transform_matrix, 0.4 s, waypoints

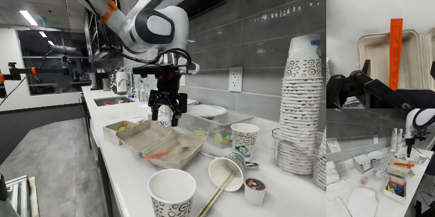R 455 -133 149, -20 0 -98, -5 100 1, 88. Camera 133 -511 316, 63 74 -23, 76 -65 -4
matrix: -0.979 -0.049 -0.199 0.455 -0.051 0.999 0.001 -0.133 0.198 0.011 -0.980 0.149; gripper: 0.088

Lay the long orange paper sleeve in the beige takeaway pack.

matrix: -0.973 -0.057 -0.222 0.451 -0.057 0.998 -0.005 -0.129 0.222 0.008 -0.975 0.155
